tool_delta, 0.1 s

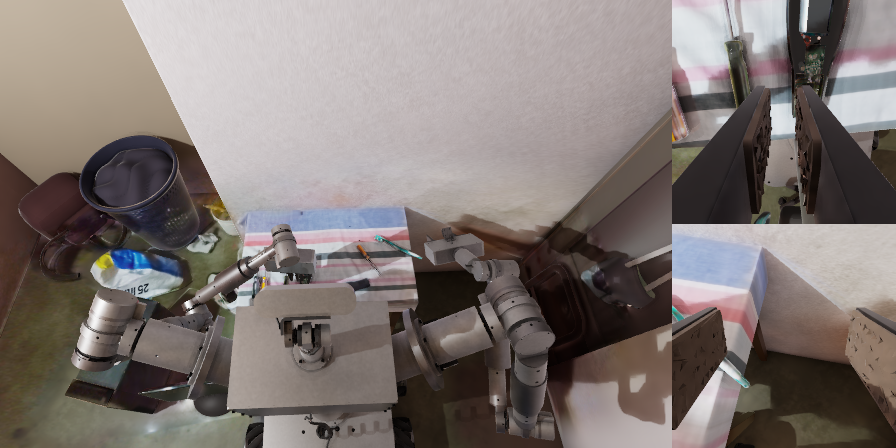R 323 1108 582, -10 71 70, 98 -5 19, 61. L -148 1147 464, 1 100 -1, 100 -1 -7, 11. Camera 1241, -1 87 50, 100 1 0

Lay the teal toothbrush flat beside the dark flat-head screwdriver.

R506478512510487482489 L496437485501502499513
